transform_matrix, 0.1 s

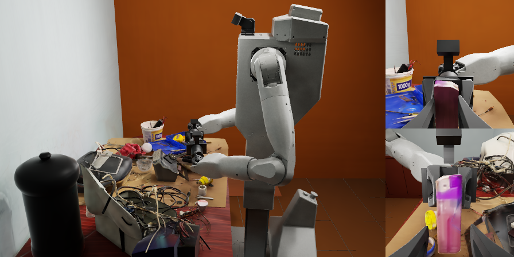R 348 -23 151, -20 98 0, 98 20 -1, 45. L 343 5 184, 20 -95 25, -98 -20 1, 23. Camera 90 1793 901, 14 -93 -34, -99 -15 0
right matrix: 0.013 0.980 -0.198 0.348 -0.001 0.198 0.980 -0.023 1.000 -0.013 0.003 0.151; gripper: 0.045
left matrix: -0.043 -0.980 0.197 0.343 0.248 -0.201 -0.948 0.005 0.968 0.009 0.252 0.184; gripper: 0.023

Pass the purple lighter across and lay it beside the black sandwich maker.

right matrix: 0.013 0.980 -0.198 0.349 -0.001 0.198 0.980 -0.029 1.000 -0.013 0.003 0.151; gripper: 0.046
left matrix: -0.042 -0.979 0.197 0.343 0.248 -0.201 -0.948 0.005 0.968 0.009 0.251 0.184; gripper: 0.012
